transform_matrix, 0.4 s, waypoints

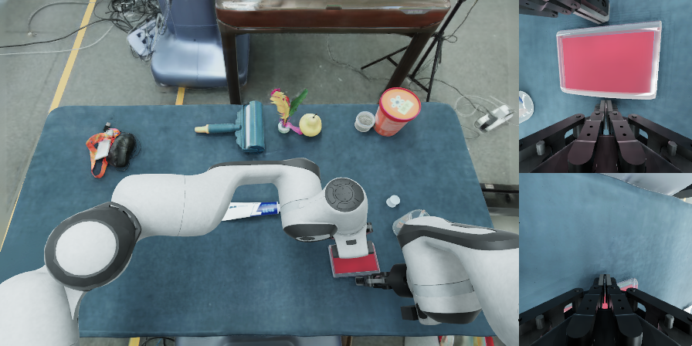R 295 -304 27, 6 51 -86, -5 86 51, 1. L 413 -282 23, -4 -28 -96, -5 96 -28, 1. Camera 239 -27 856, 41 -1 -91, -2 -100 0
right matrix: -0.997 -0.046 0.061 0.295 -0.009 0.861 0.508 -0.304 -0.076 0.506 -0.859 0.027; gripper: 0.001
left matrix: -0.998 -0.049 -0.040 0.413 -0.036 0.958 -0.284 -0.282 0.053 -0.282 -0.958 0.023; gripper: 0.001

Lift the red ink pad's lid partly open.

right matrix: -0.997 -0.039 0.060 0.296 -0.003 0.864 0.503 -0.303 -0.071 0.502 -0.862 0.026; gripper: 0.000
left matrix: -0.998 -0.052 -0.039 0.397 -0.038 0.956 -0.292 -0.284 0.053 -0.290 -0.956 0.023; gripper: 0.000
